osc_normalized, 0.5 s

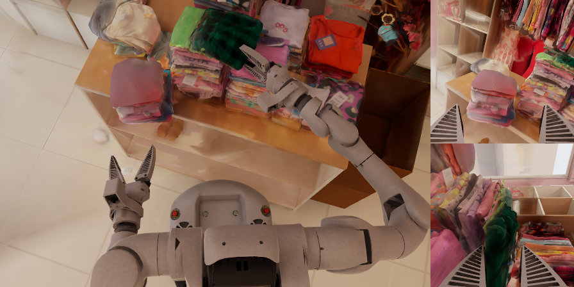R 619 -73 346, 76 64 -12, 9 7 99, 52. L 306 278 316, 94 3 -34, 13 -95 27, 119. Camera -49 48 1365, 34 -1 -94, -4 -100 0

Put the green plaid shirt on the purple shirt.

[0.001, 0.002, 0.007, -0.002, 0.009, 0.002, 1.00, 0.000, 0.000, 0.000, 0.000, 0.000, 0.000, -0.98]
